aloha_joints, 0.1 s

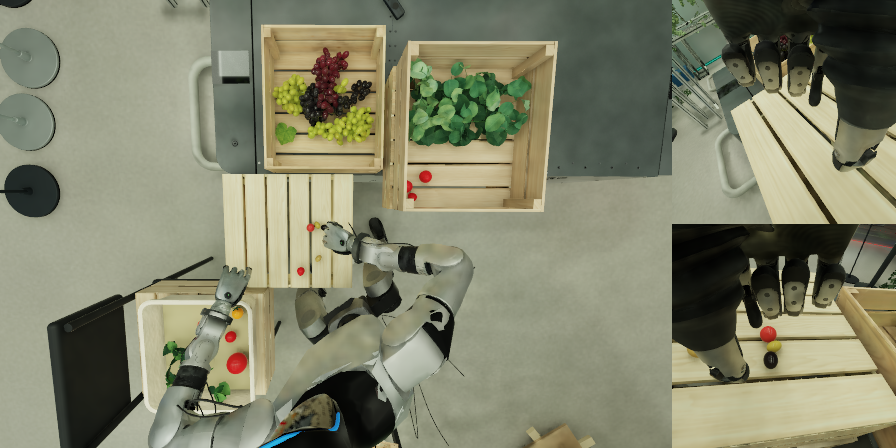R joints -18 -50 68 -5 -64 14 -2, 150 -105 210, -21 12 -97, 74 66 -7, 43, tips -18 64 142, -18 125 146, -20 81 88, -31 82 80, -48 89 77. L joints -46 78 -84 -2 55 -3 18, 213 188 253, -7 10 -99, 58 -80 -12, 54, tips 3 59 144, 2 129 144, 11 84 89, 24 88 82, 39 94 78. Camera 252 -172 987, -8 6 -99, -56 -83 0
[-0.797, 1.358, -1.468, -0.031, 0.960, -0.051, 0.306, 0.63, 0.003, 0.059, 0.144, 0.002, 0.129, 0.144, 0.011, 0.084, 0.089, 0.024, 0.088, 0.082, 0.039, 0.094, 0.078, -0.311, -0.868, 1.179, -0.092, -1.118, 0.248, -0.028, 0.53, -0.018, 0.064, 0.142, -0.018, 0.125, 0.146, -0.020, 0.081, 0.088, -0.031, 0.082, 0.080, -0.048, 0.089, 0.077]

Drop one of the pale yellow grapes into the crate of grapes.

[-0.797, 1.358, -1.468, -0.031, 0.960, -0.051, 0.306, 0.66, 0.003, 0.060, 0.144, 0.002, 0.129, 0.144, 0.011, 0.084, 0.089, 0.024, 0.088, 0.082, 0.039, 0.094, 0.078, -0.331, -0.717, 1.228, -0.003, -1.177, 0.265, -0.033, 0.51, -0.018, 0.064, 0.142, -0.018, 0.125, 0.146, -0.020, 0.081, 0.088, -0.031, 0.082, 0.080, -0.048, 0.089, 0.077]
